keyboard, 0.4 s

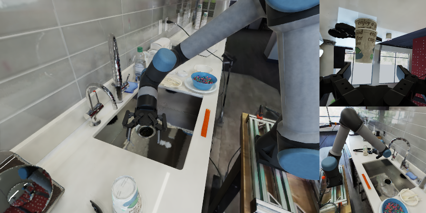R -30 383 326, -1 29 -96, 100 7 1, 85. Camera 532, 3 61 79, 100 -5 0

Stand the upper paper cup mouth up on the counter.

> a6 f16 s26 k7 e2 l1
